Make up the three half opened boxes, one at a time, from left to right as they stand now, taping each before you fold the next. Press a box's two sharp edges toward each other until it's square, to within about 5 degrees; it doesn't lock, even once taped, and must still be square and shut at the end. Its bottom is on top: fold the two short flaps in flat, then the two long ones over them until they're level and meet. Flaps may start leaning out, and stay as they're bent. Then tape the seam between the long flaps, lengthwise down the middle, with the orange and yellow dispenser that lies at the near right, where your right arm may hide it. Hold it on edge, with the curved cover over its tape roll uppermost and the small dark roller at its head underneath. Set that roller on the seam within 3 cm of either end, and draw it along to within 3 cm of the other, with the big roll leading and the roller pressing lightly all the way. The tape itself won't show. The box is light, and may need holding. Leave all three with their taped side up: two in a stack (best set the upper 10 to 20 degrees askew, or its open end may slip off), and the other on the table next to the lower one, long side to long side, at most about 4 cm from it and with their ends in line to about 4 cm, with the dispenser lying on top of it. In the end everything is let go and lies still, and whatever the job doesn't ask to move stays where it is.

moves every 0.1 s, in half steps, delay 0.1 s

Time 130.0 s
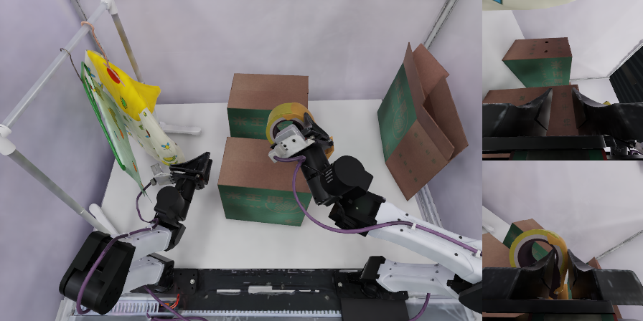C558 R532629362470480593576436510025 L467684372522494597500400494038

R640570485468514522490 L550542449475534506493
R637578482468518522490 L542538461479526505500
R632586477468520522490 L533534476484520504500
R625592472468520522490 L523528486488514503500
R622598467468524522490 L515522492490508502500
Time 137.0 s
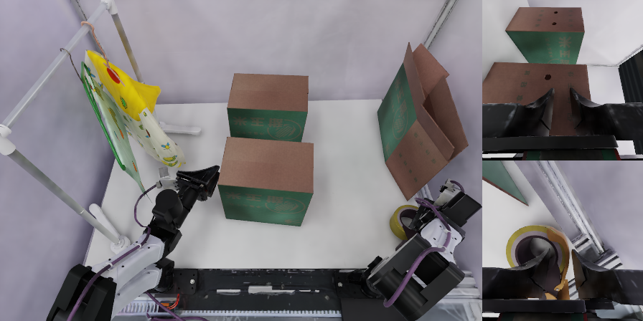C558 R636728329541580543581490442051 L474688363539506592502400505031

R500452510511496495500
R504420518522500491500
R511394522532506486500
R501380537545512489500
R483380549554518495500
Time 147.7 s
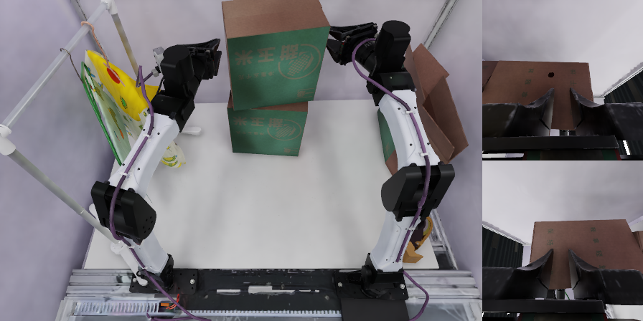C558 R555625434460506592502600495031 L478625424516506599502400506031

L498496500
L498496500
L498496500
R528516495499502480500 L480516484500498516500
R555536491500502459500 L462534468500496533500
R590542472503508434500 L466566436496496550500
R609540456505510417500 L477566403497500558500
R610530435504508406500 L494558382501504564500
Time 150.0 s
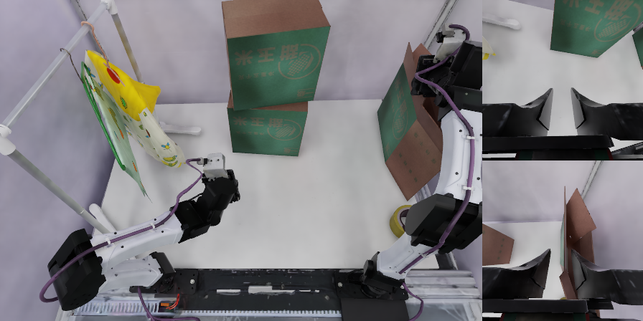C558 R621646407515541590599488489043 L484701357516541590598481492036

R505498478498502492500 L489552447508512533500
R502498481 L491534463508508525500
R500498482 L492512483507500513500
R500498482 L490504494506496509500
R499498486 L490498500507494504500
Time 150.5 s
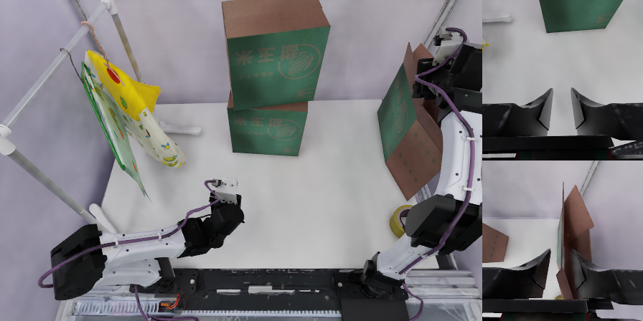C558 R621647405517542589598484489043 L484711347518544588598500480036

R500498490 L490496502507494502500
R501502496 L492498500505496503500
R500506500 L492498500505496503500
R500506502 L494498499
R500506502 L494498499
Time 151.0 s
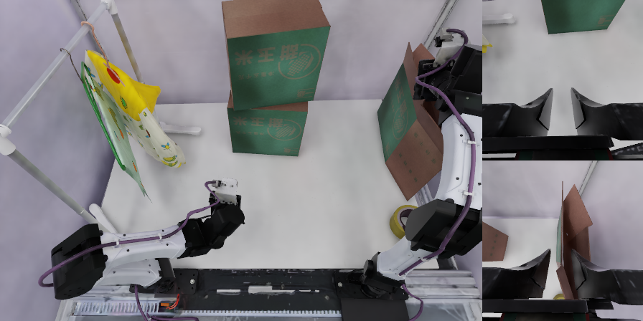C558 R621646404518541589598483488043 L484711348517542589598501481036

R500504502
R500504502
hold
hold
hold
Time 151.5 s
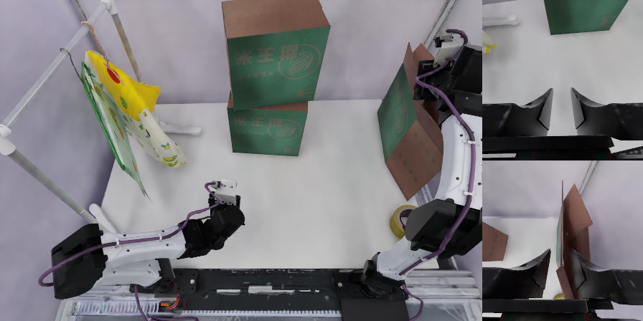C558 R621646404518541589598484488043 L483711348515541590598502482036

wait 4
R507512513501500498500
R512520524504500493500
R514536532504500493500
R515544536506500490500
R512550534502500493500
R511556530501498494500
R506536525
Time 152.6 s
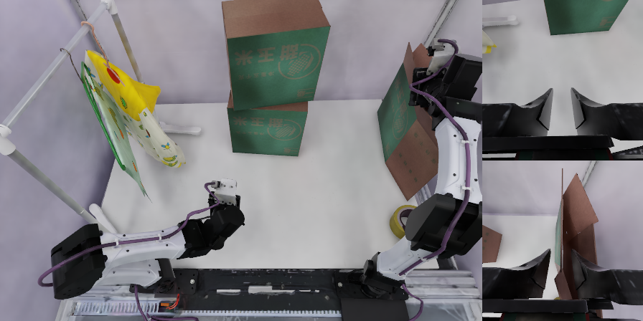C558 R623656406519543588598481488043 L483711348515541590598502482036

R503518522
R502500518505498497460
R502494516505500497460
R501496514505500497469
R501498512
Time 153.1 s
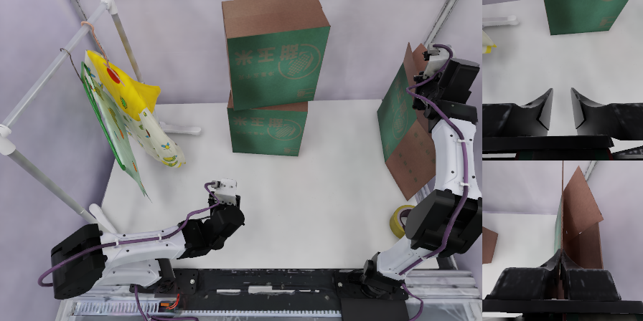C558 R624659407519543588597480489002 L483711348515541590598502482036

R499498513
R499498513
R498502509500498500499
R499506502
R496496501
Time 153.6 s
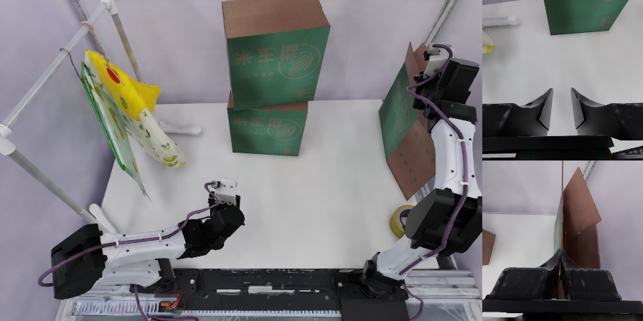C558 R625659408520542588597479488002 L483711348515541590598502482036

R496486501
R493478498497498503499
R493472496495500505499
R486456491494500508499
R480442486494500510499
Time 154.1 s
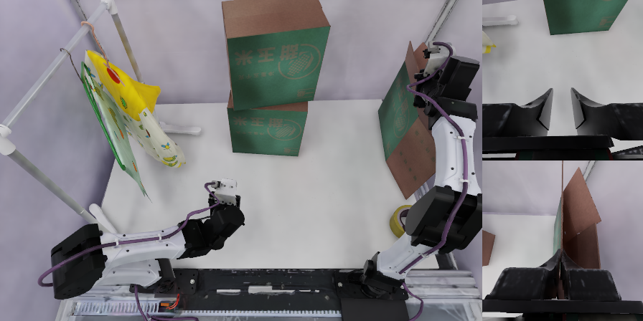C558 R625659409520543588597479488002 L483711348516541590598502482036

R477416491502500508499
R475400498508498506499
R476422495507498504499
R481452490503498505499
R484484483498498507499
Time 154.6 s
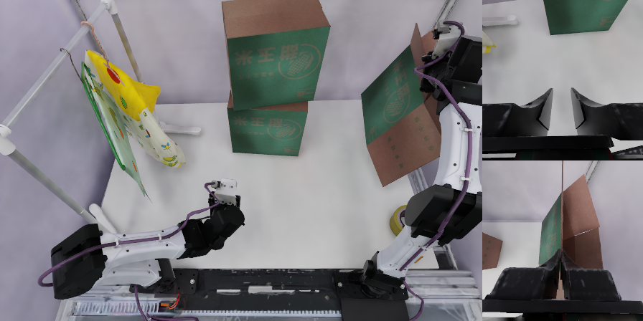C558 R624646411520540589597480487002 L483711348516541590598502482036

R484492483496500507499
R484488485
R487482487
R487480491
R490478492
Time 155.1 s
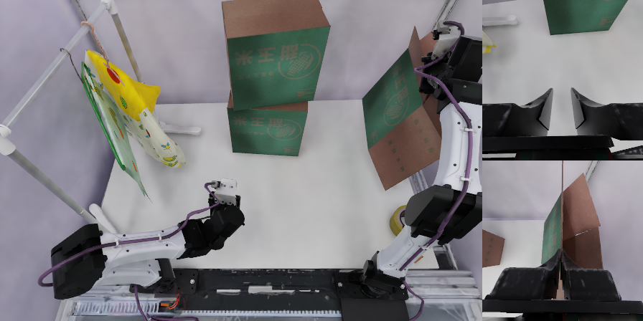C558 R623646410519543588598483487002 L483711348516541590598502482036

R493484496
R495492497
R497494497
R499492496
R500492498
